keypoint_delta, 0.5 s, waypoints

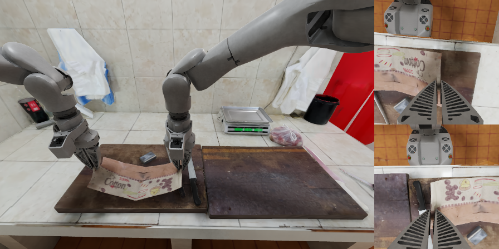R -22 456 408, 1 100 7, -100 0 5, 8. L -360 457 412, 0 100 7, -100 0 -8, 8. Base. Camera 643, 0 54 84, 100 0 0

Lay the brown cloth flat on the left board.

R418572504491500500507500499 L406573503508501501493501499 B500500500
